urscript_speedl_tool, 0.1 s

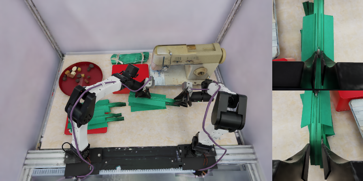R 211 857 441, -93 33 14, 15 0 99, 25. L 58 844 468, 84 52 -15, -18 1 -98, 8. Camera 954, -2 86 51, 100 2 0

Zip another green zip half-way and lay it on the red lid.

speedl(in_tool([0.000, 0.000, 0.000, 0.00, -0.03, -0.02]), a=5) # right
rq_move(255) # right
speedl(in_tool([0.000, 0.000, 0.000, -0.02, -0.03, 0.03]), a=5) # left
rq_move(255) # left
